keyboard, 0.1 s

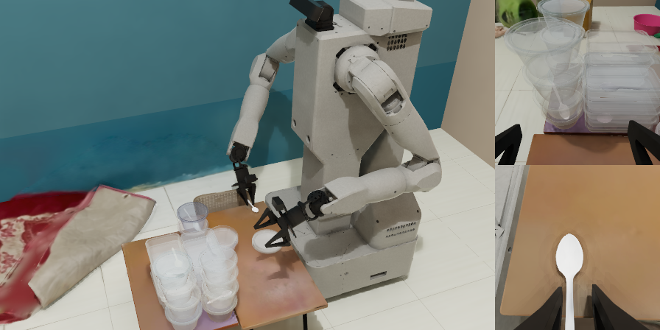R 11 1390 1754, 26 71 -65, -92 0 -38, 25. L 49 1145 1275, -87 37 -34, -36 1 93, 89. Camera 1408, 0 56 83, 100 0 0

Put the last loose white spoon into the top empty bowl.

R> f2
